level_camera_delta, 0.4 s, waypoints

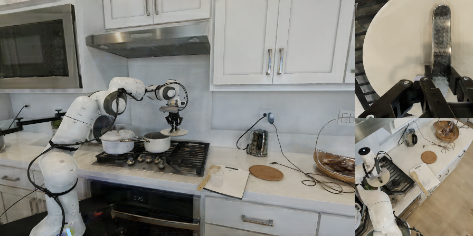R -23 297 1213, 3 100 8, -89 -1 46, 22. Camera 515, 0 18 98, 100 1 0

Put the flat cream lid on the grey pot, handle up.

R405492525501504498478
